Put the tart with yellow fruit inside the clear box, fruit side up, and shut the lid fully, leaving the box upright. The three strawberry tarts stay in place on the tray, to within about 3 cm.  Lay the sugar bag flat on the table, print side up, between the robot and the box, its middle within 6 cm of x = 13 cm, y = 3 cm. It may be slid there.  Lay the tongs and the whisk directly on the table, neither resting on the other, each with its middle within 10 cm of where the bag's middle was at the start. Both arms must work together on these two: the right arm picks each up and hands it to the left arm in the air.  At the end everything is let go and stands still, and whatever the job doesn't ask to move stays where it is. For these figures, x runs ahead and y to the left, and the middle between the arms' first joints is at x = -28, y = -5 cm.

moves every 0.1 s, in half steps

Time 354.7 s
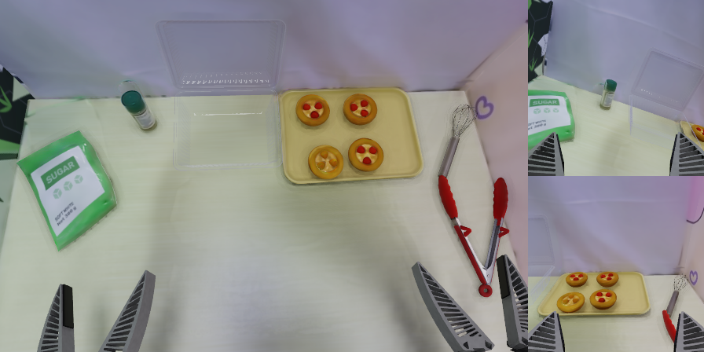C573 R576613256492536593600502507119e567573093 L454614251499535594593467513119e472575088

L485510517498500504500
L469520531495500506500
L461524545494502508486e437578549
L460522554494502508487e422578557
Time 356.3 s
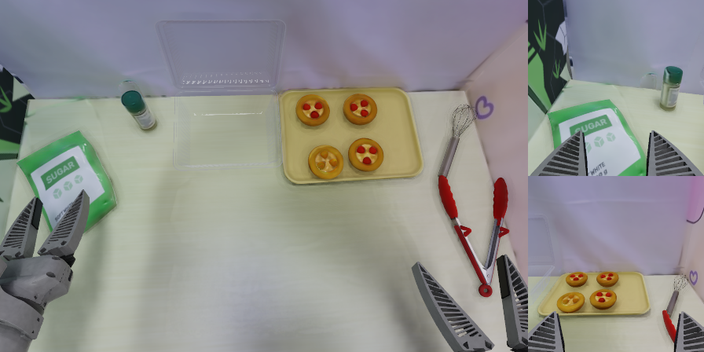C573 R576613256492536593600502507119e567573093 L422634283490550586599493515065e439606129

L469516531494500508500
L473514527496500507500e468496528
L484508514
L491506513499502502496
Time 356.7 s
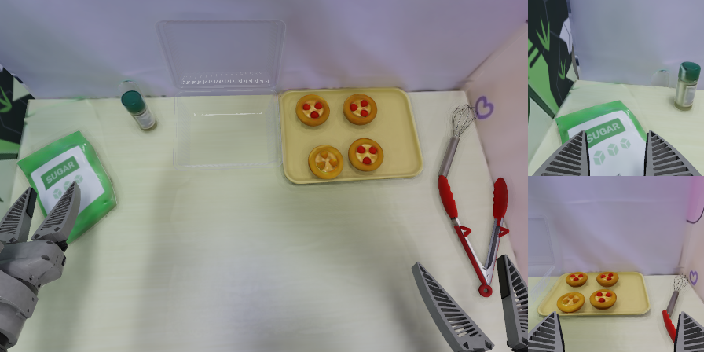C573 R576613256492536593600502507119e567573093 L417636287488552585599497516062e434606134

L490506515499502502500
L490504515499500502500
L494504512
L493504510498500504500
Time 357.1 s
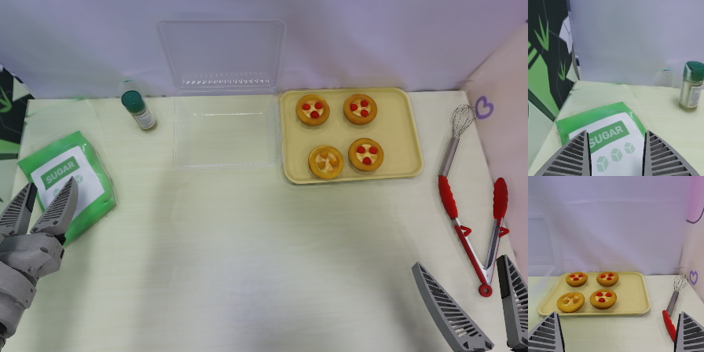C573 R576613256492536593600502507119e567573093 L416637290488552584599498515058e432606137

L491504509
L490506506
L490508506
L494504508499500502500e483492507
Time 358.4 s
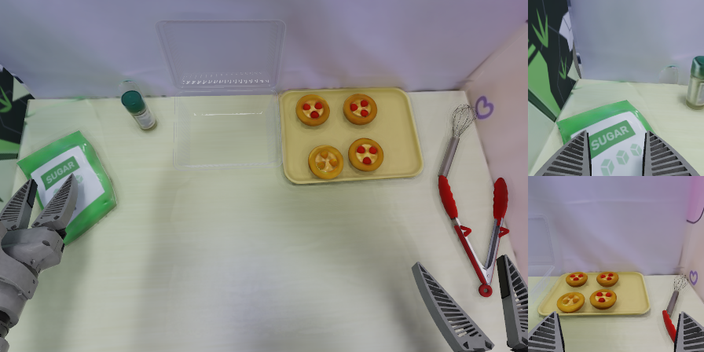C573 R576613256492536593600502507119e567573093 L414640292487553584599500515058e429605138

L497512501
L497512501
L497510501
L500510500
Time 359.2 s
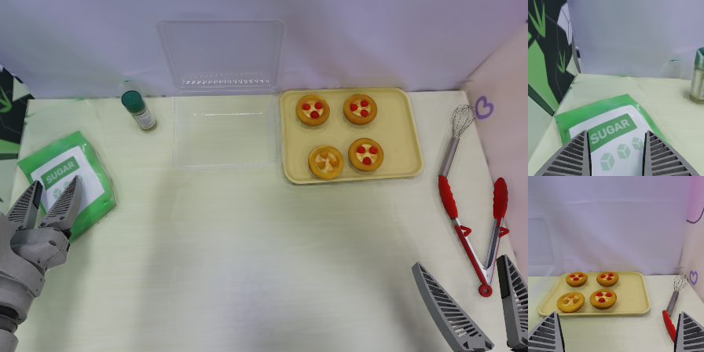C573 R576613256492536593600502507119e567573093 L414644292487553584599500515058e429605138

L499512502
L498512499
L498512499
L500512500
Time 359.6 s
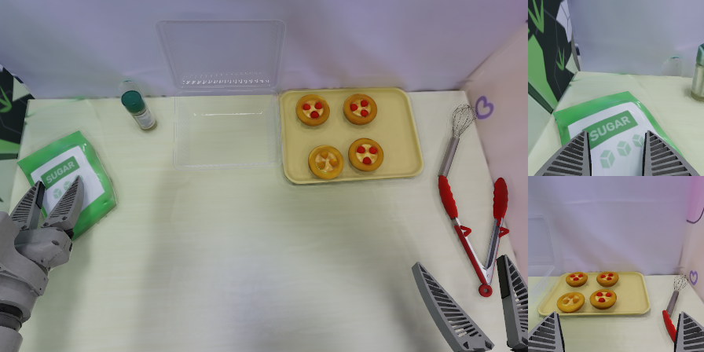C573 R576613256492536593600502507119e567573093 L414646293487553584599500515058e429605137

L500514500
L500500500
L500500500
hold
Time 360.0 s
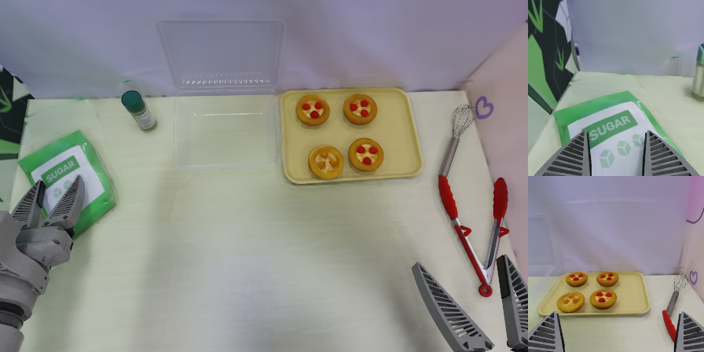C573 R576613256492536593600502507119e567573093 L414646293487553584599500515058e429605138

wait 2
L501508498
L500514500
L501518498
L503520495
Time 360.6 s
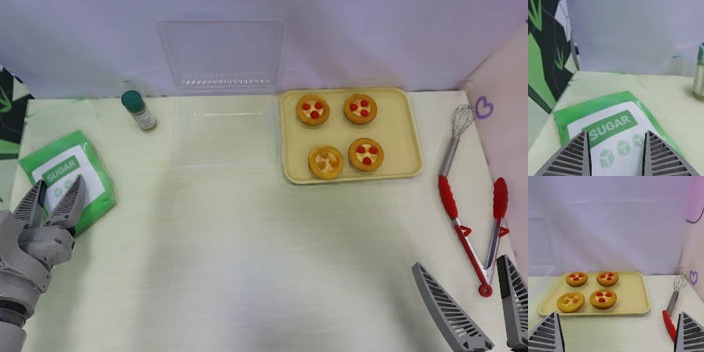C573 R576613256492536593600502507119e567573093 L414647294487552584599500515058e430605137

L513518482500502500500
L524518470
L541516454498506499500
L553516444496508498500
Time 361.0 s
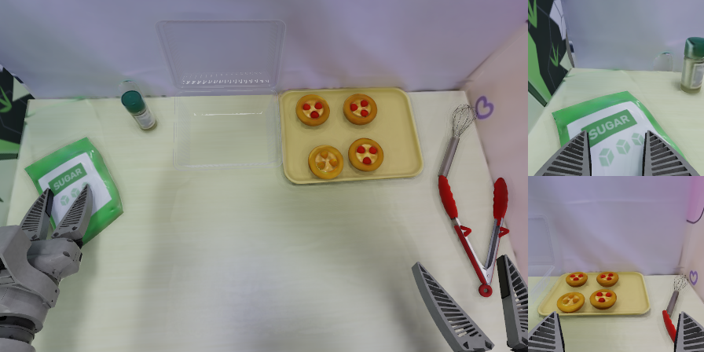C573 R576613256492536593600502507119e567573093 L418648288488551585599500513058e431604131

L540516457496506498500
L540516455496506498500
L549516447496506500500
L546516449496506500500
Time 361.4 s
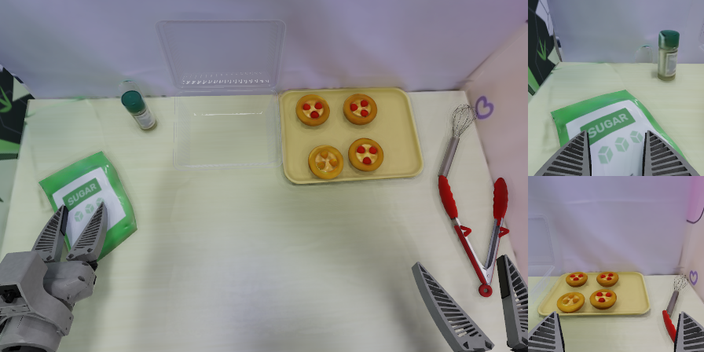C573 R576613256492536593600502507119e567573093 L426648280492551585600501509058e433601123

L545516447496506498500
L552516441496508498500
L547516447496506498500
L551516452496506500500
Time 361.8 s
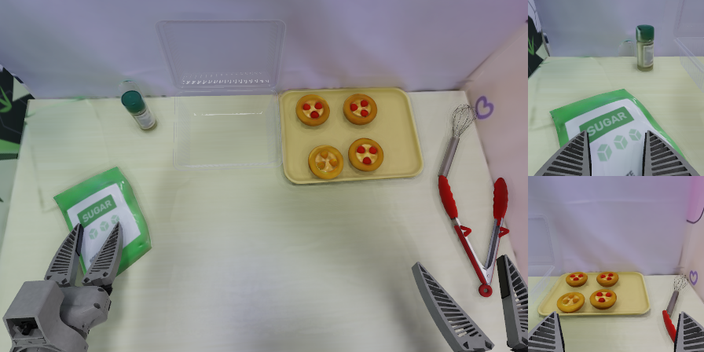C573 R576613256492536593600502507119e567573093 L435648272495551586600501505058e435597114

L561516450496508500500
L549516460496506498500
L551516470496506498500
L567516473496508498500
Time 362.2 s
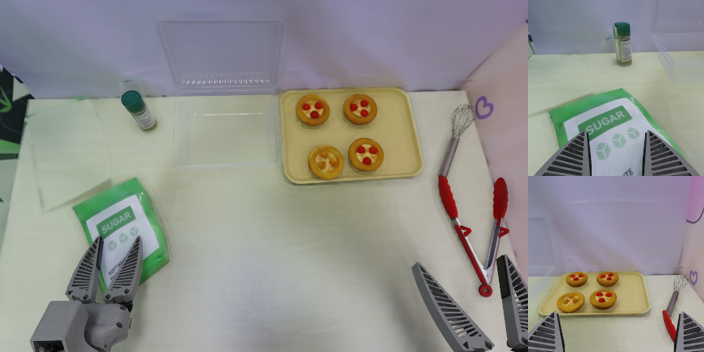C573 R576613256492536593600502507119e567573093 L445648267499551586600501501058e436594109

L558516478495508497500
L559516485494508499500
L571516489496508500500
L563516491496508498500
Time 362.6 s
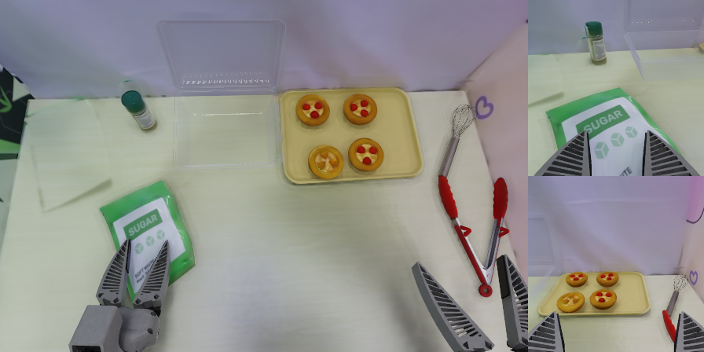C573 R576613256492536593600502507119e567573093 L457648265503551586600501496058e436594109

L563514491496508498500
L575514493496510500500
L564516492496508500500
L560516492496508500500
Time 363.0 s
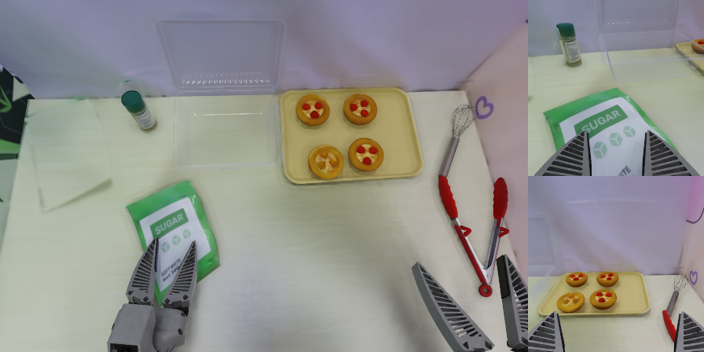C573 R576613256492536593600502507119e567573093 L470648266507551586600501491058e437596112

L572516491496508500500
L563516491496508500500
L554516491496508500500
L548516493496506500500
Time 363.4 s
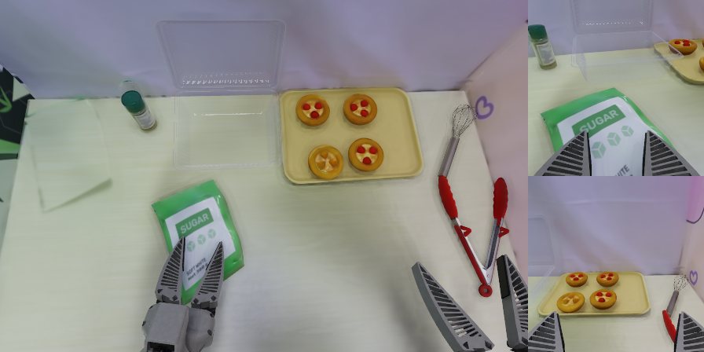C573 R576613256492536593600502507119e567573093 L481648266511551585599501487058e438599115

L544516493496506500500e515512510
L535516493496506500500
L524516492496504500500
L522516491
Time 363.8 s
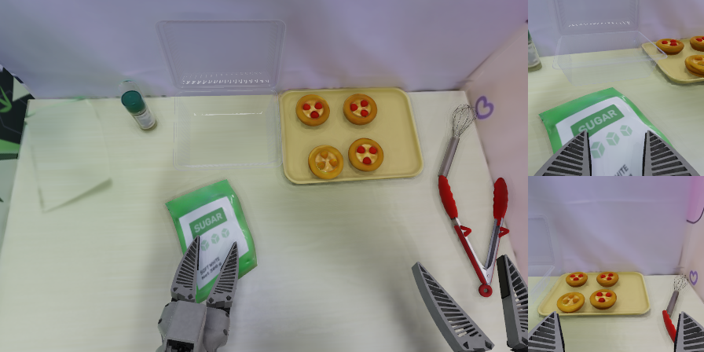C573 R576613256492536593600502507119e567573093 L487648266513551585599501484058e440601117

L522516491
L520516492496504498500
L515516492
L518516491
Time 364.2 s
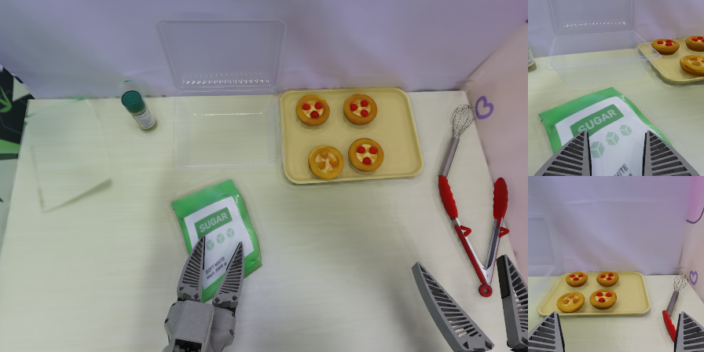C573 R576613256492536593600502507119e567573093 L489648266514551585599501483058e440601117

L521516490
L518516491
L517516493
L513516491
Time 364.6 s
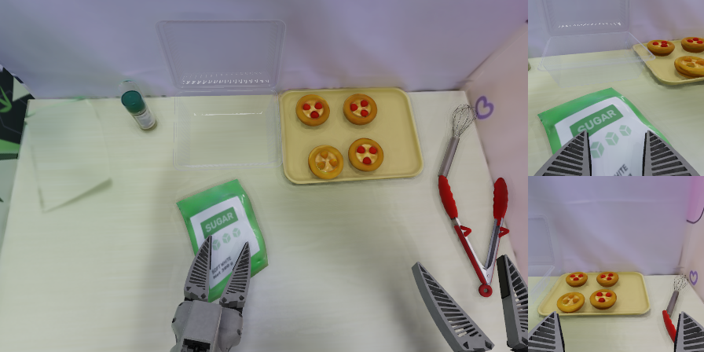C573 R576613256492536593600502507119e567573093 L492648266514551585599500483058e441602118

L507516490
L505516491
L505516491
L505516491
L505516491
L505516491
L505516491
L505516491
L511494496495504502500
L518470500496506500500
